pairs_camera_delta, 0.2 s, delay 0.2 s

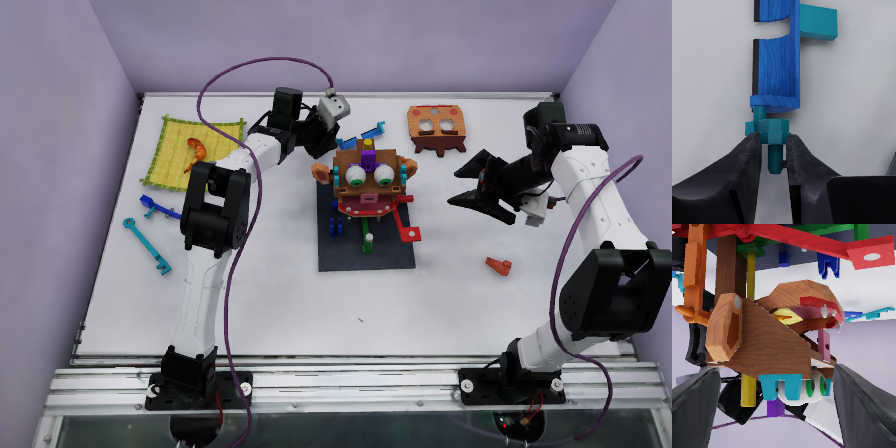R 240 -69 903, -48 28 83, -30 84 -45, 60. L -7 -203 1142, 72 -17 67, 50 80 -33, 15. Camera 954, 1 -49 -87

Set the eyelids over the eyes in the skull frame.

R: position x=-24 y=-38 z=-23 rotation rx=+16.0 ry=-9.5 rz=-3.0 grip=+1 | L: position x=+0 y=-4 z=-33 rotation rx=-4.9 ry=+1.4 rz=-1.3 grip=-15
